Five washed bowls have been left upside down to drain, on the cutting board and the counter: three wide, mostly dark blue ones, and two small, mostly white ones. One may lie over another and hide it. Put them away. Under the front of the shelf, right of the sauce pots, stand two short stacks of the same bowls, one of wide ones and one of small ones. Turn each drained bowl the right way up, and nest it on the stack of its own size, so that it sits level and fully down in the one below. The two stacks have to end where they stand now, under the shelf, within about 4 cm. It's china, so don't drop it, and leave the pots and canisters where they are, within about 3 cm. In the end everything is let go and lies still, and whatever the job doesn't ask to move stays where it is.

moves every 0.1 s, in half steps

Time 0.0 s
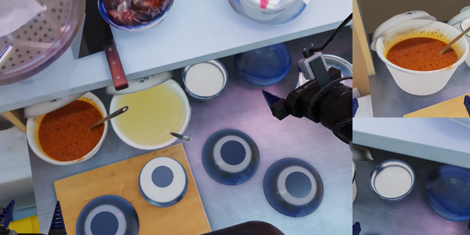C569 R559695350458557570585498553104e612697265 L416724289504525597600501496104e418680159

R504508494496500498480 L506498506496500494460
R507516490494502498480 L511496511493498487460
R516538477490502495489 L520488524491498481460
R523556466489502493500e523498460 L528486530488498475465
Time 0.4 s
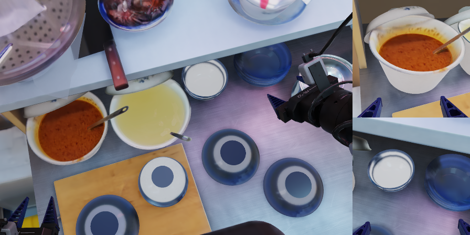C569 R562700347460562568585499552084e613697262 L419724291505531595599488499051e416681161

R520544473490502495500e525494464 L522484526491498483478
R518544471490502495500 L518484521493498485492
R521552466490502495500 L520488524491498481500
R525558462490502495500 L524486526491500481500
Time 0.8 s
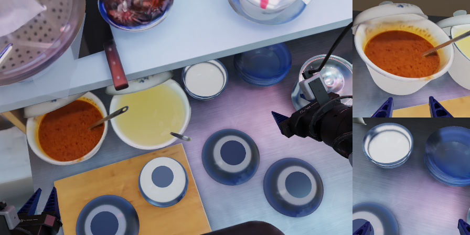C569 R566711340463568563586500551084e617698254 L423722296508537593597475502037e414684166

R518536477494502498500 L517488517495500490500
R516536475494502498500 L515490517495498490500
R521546466494502496500e510502453 L518490521491498483500
R523556458490504495500e508504444 L524484526491498481500
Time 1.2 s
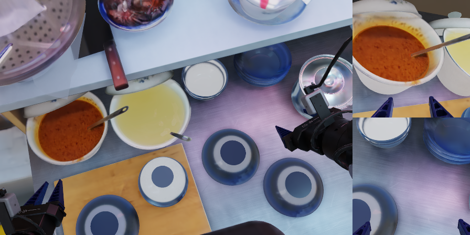C569 R570720334466572561587500549084e617700245 L427721300511542590593464505037e411687171

R516536471492502495500 L517488517495500488500
R512536469494500498500 L519488516495500488500
R517546459492502495500 L521492518489498483500
R522554454490504495500 L528488522489498481500
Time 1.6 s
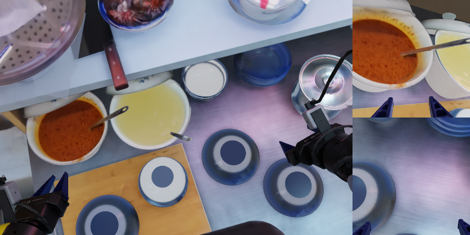C569 R574729327469576557588500548084e617701237 L431719303515546588588454509037e408689178

R512532471494500498500 L519490514495500488500
R512534469492502495500 L523490514493500485500
R515544459489504493500 L531490516488496479500
R511540459488502495500 L529486518491498481500
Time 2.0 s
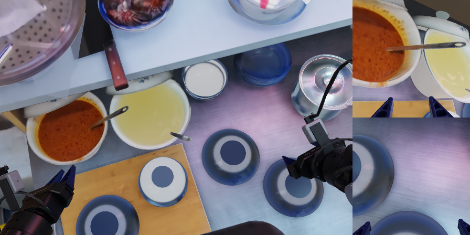C569 R577737319473581552588500547084e617701230 L436717306519549585581443514037e405691185

R511536463488502495500 L533486515490500479500
R515540461487502493500 L535488515484496473500
R513538463485504493500 L535484515484496471500
R513532467485504493500 L531488512484498471500
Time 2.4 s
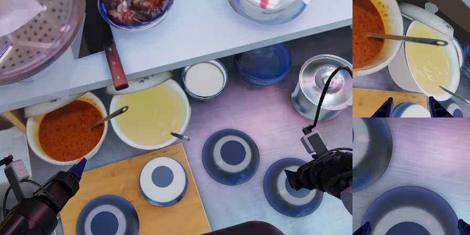C569 R579744312478586545590500545084e617701227 L444714309528553580567430523037e403692194

R510526473487502493500 L525492510482496471500
R510524479487504493500 L521492508482496469500
R505518482490502495500 L517492507484496469500
R503514486e513484493 L511496507484496471500
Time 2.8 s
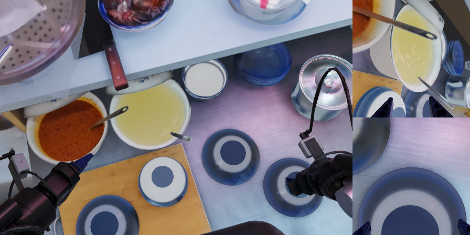C569 R581748308481590539590500543084e617700228 L449712310539555573549420534037e402692200

R507512489e513482485 L512496505482496471500
R507512487 L510496505482496469500
R503510490 L510496505484496469500
R503510490 L506498504484494471500
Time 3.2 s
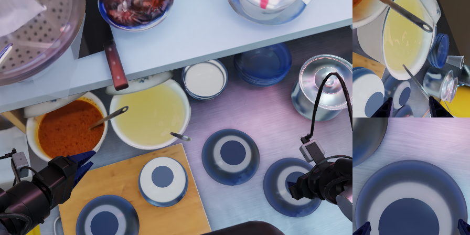C569 R582750306482591538590500543084e619698225 L451711311550554568528416546037e402692203

R500506494 L504498502489496483500
R500504494 L506498502489498483500
R500506494 L510498503486498475500
R502506494 L504500504489498481500
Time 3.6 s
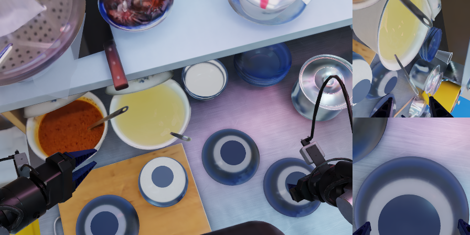C569 R582751305482591538590500543084e618698223 L452711311556552564515417554037e402693205

R500504494 L504500502493498487500
R500504496 L506498500493498487500
L504500500495498492500
hold
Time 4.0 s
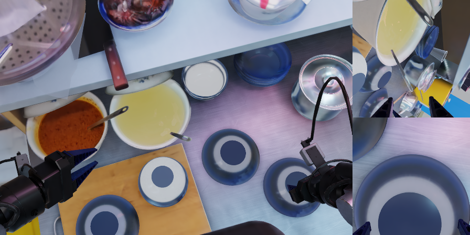C569 R582752304482591538590500543084e618698222 L453711311559550563509418557037e403694206

hold
hold
R501508492
R499514488
R497518488
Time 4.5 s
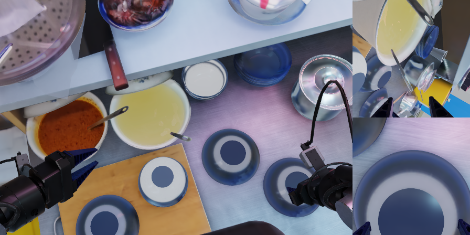C569 R582754303482591538590500543084e617698220 L453711311559550563508418557037e403694206

R497518490
R498512494
R500510498
R502510500
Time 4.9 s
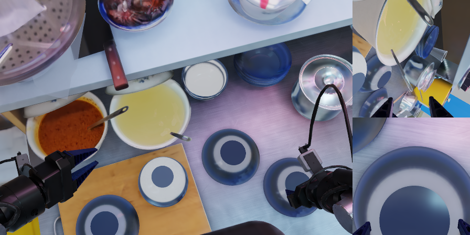C569 R582756302482590538590500543084e616699219 L453711311559550563508418557037e403694206

R500508500
R500508498
R500508500
R500508500
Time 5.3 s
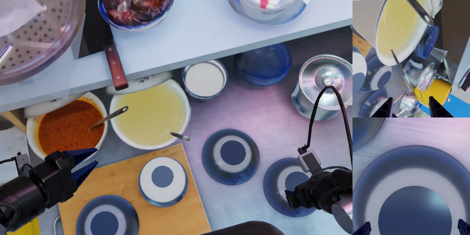C569 R582758302482591538590500543084e616699218 L453711311559550563508418557037e403694206

R500508500
R500510500
R502508500
R502504498500500500460
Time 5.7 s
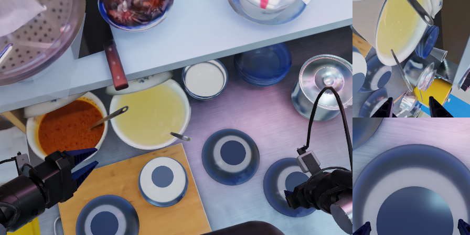C569 R582759302482590538590500543084e616699218 L453711311559550563508418557037e403694206

R500502498500500500460
R500502500500502500474
R500502500498502500474
R500502498498500500474
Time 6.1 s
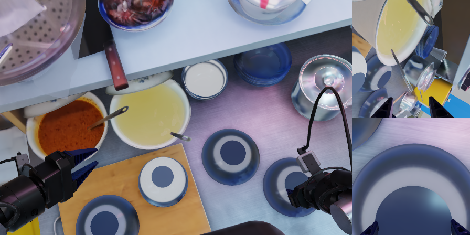C569 R582759302482590539590500543070e615700218 L453711311559550563508418557037e403694206

hold
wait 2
R498492498 L504498500498500496500
R496482498500500502490 L508498499497500492500
R488456499499502514490 L524494496493500485500
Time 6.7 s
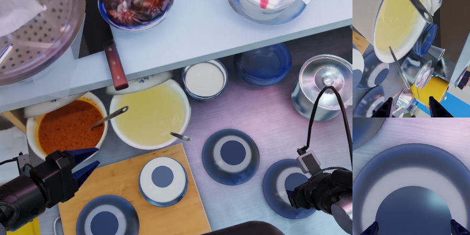C569 R581757301479591537590503543070e616699218 L455710311561549562504419559037e403695206

R484434501500504524490 L537490493489500481500
R486426503502506528490 L551482490490500479500
R486426501499506532490 L559480489492500477500
R494450504500504520490 L543486491495502486500
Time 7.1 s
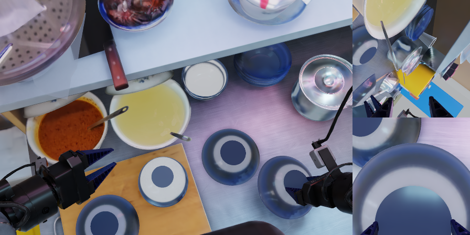C569 R576743300461585536589523540070e618696217 L464707309568543559492424565037e405697207

R495454508501504518490 L543486489493500487500
R480440504498504530490 L559478489491498481500
R489452509500504520490 L551484490495502486500
R487456515500504520490 L549486490495502486500
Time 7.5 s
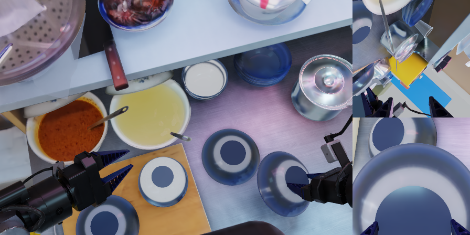C569 R573734300448578536584539538070e619696218 L474704308572538557483429569037e406699208

R475444516500504530490 L559480489491498481500
R483456517500504522490 L549484488495500488500
R480458519500506522490 L549482490495502488500
R470448524500506530490 L561480489491500481500
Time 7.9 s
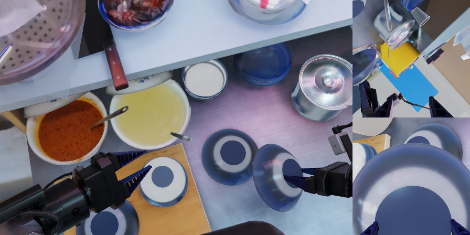C569 R568725303435567536576555534070e618697221 L485700306576533556474436573037e409702210

R478460522500504522490 L549484490495502486500
R476462526500504522490 L549484490495500486500
R465452531498504530490 L561478493491498481500
R474462524500502524490 L551482488493502485500
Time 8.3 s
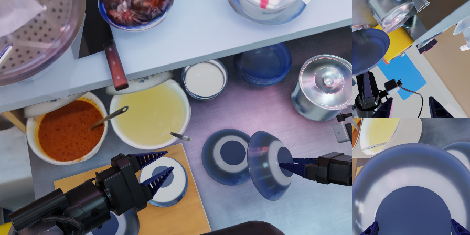C569 R562716308425555537566568532070e617700226 L496697304579527555466444576037e413706212

R472462526500504526490 L549484492495502484500
R461454535497506534490 L559482495492500479500
R472466526500502522490 L543488493493500485500
R472466526500502522490 L536488497495500486500
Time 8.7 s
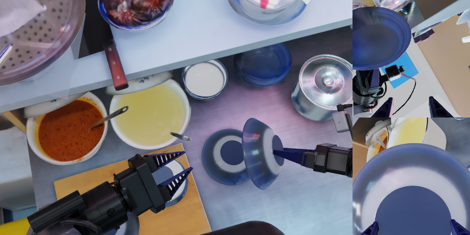C569 R556710313417541539553580529070e615703230 L506694303582519554460453579037e418710214

R461454535498504532490 L544488501491498481500
R472466526498504524490 L532494499493500487500
R472468524500504524490 L528494502493500485500
R461456533499504534490 L535492509490500477500
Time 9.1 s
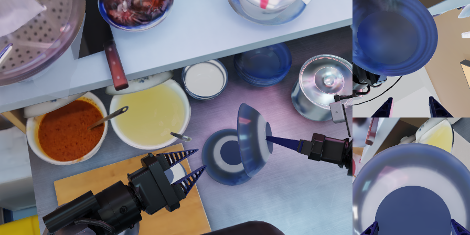C569 R550703319412525541537589526070e610707234 L513692304584512553454463581037e424714215

R459454533497504540490 L537496509488500475500
R466462529497504540490 L529498512488498477500
R472470524497504538490 L525500512488498477500
R474474520497506538490 L523500512488498475500
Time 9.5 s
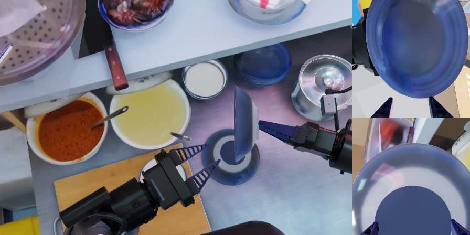C569 R543696325410501543512597523070e602713237 L520691306585501553448479583037e432718215

R479476516498504528490 L519502510488498477500
R481478515501502518490 L515502509489500481500
R485478513501502510490 L513502507493500487500
R487482509 L511504507496498494500
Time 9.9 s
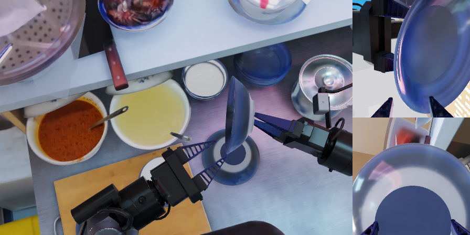C569 R540693327411491545501598521070e597716237 L523690308584494554446491584037e438720214

R489482507 L510502507
R489484507 L508502507e489496513
R491484507 L508500507e485494515
R492484505 L508502503
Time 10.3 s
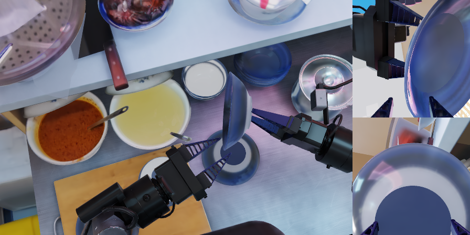C569 R538691329411491545501598521070e597716239 L525691309584493554445491583037e437720216

R492486505 L508502505
R492486505 L508500505
R494488504 L504500502
R496490502 L504500502e489494509
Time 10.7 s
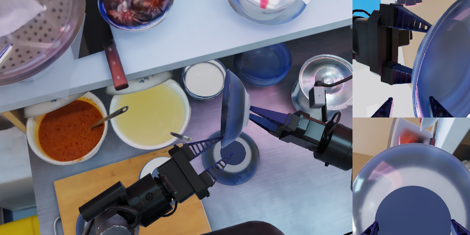C569 R537690329411491545501598521070e597716240 L526691310584494554445491583037e438720217

R496492504 L506500504e487494511
R496492504 L506500504
R498492502 L506500504
R500494500 L504500504
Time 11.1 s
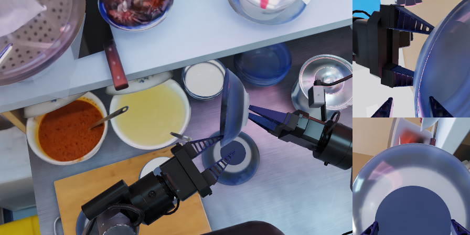C569 R537690330411491545501598521070e597716240 L528691311584494554446491583037e437720219

R500494500
R498494500
R498494500
R500494502
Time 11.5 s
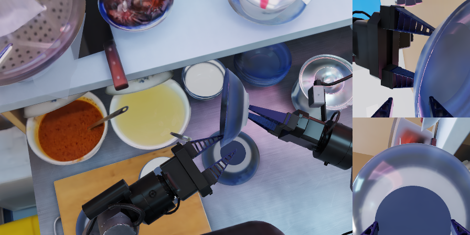C569 R537689330411491545501598522070e597716240 L528691311584494554446491583037e437720219

hold
hold
hold
hold
L496500502496506500477
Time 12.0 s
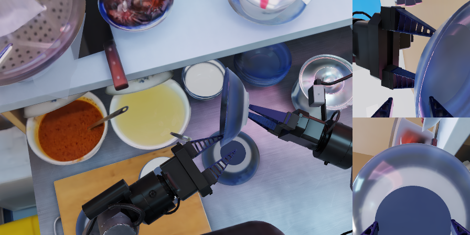C569 R537689330411491545501598522070e597716241 L528690311584494553446492584032e437719220

L492500503492512499477
L491502507496508502474
L496502506500502502484
hold
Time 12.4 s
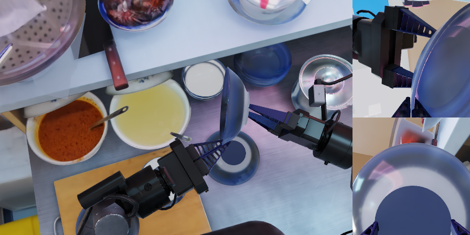C569 R537689330411491545501598522070e597716241 L527690312587495550450494587004e435718223

hold
R500502498500498500515
R500500498500498500515
R506502500500500500512 L496502500
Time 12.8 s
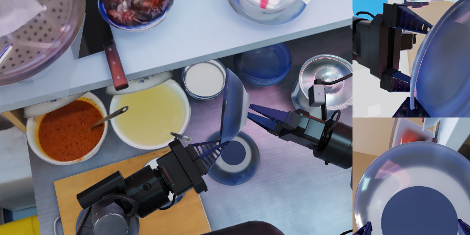C569 R537689330411491545501598522082e597716241 L527691312587496550450494586003e435718223

R512504501 L492502499
R518514501498502496500 L492512503
R520524504495502492500 L493520510
R524524504491506485500 L497526514502498504498
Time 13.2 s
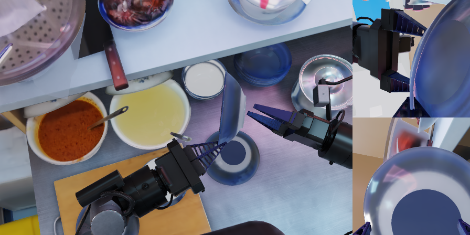C569 R539690330411493545503598521084e598715241 L526694312587496549451494587003e434718222

R528520502487508481500 L503526512503500510498
R534510497489508481500 L507532513508502523498
R541508493489508481500 L507536515514502531498
R545512491488508479466 L507536515515502533498
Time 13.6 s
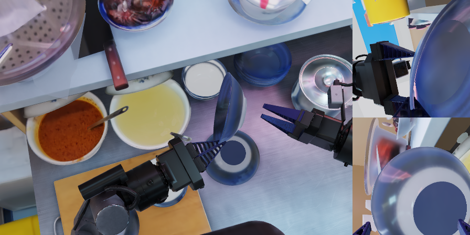C569 R547692330415510551518598511077e607710238 L527703315587510549454479586003e432716227

R547516492488506479466 L509536513515502535498
R541520491488506479480 L511534513515502535498
R533524493488508479500 L511532513515504535498
R519520489490508479500 L511532513515504535498
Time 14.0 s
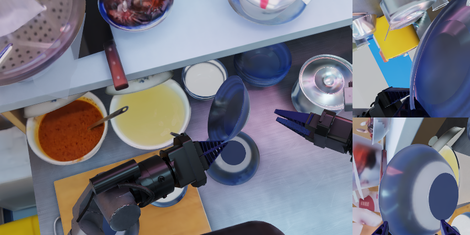C569 R554695328420527554533595501051e614704236 L528712318583528549465458584003e431713233

R511514487490508479500 L509532517515502535498
R509512487487506481500 L511530515515502533498
R507514487487506481500 L513528513515504533498
R507522489490508479500 L511524511513504535498
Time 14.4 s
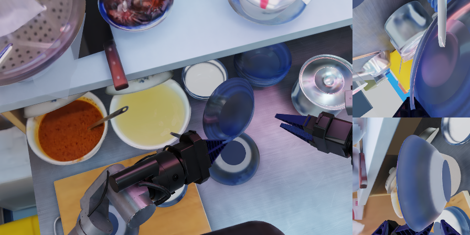C569 R556697326427540555543590492051e619699235 L529719321575543551478444580003e432710239

R505526490490506479500 L509518511515504533498
R500524496488506479500 L510510507517504533498
R496524498488506479500 L510508505515504535498
R496524496487506481500 L512500505515504533498
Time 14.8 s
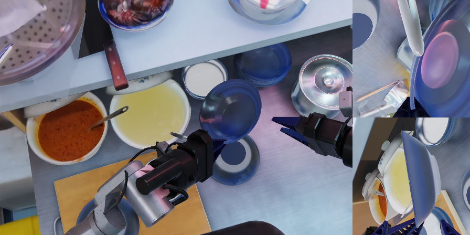C569 R556701326437555555555582482051e624693238 L529725323562557555497433574003e435707246

R500528496487506481500 L510500507515504533498
R504540498490506479500 L508500503515504533498
R508552501488506479500 L508498505515504533498
R506558502487506481500 L508498503516504531498
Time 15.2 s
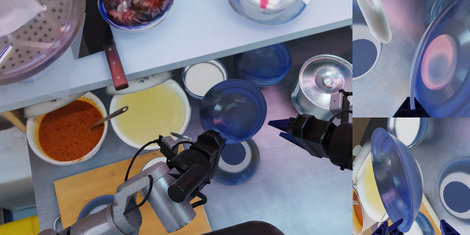C569 R557710326450569553565570471051e627687243 L529726324545566561519427565003e440703255

R503554508489506483500 L508496505514504527498
R500544506491504487500 L506498502510504521498
R500536506495502492500 L506496504509502515498
R500532506494502494500 L506498502505502512498e508478523
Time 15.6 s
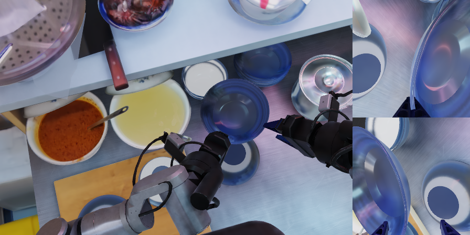C569 R556718327456575550570563466051e627686247 L530727324535568564532427561003e444700259

R499526508494502494500 L506496502505502508498e504476522
R502518506496502494500 L502494504506500506498
R500516504 L502496502
R500514506 L506494502
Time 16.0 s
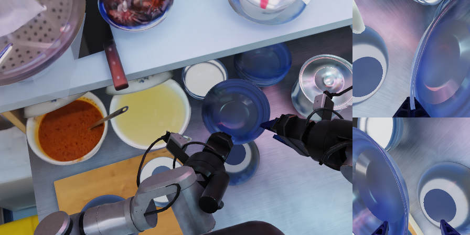C569 R555721328459577549571561465051e626686250 L530727324532569565535427559003e445697261

R500510504 L504494502
R500510504 L504494502e493486510
R500512506 L504494502e491482511
R500510504 L502496502
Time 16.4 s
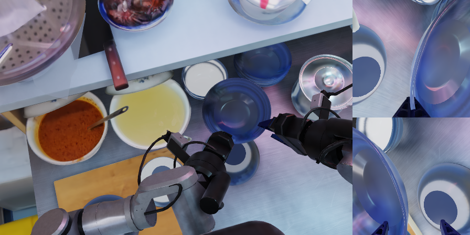C569 R554722329459577549571561465051e626687251 L530727325533568565535427559003e444695262

R502510504
R502510504
R502508502
R502506500
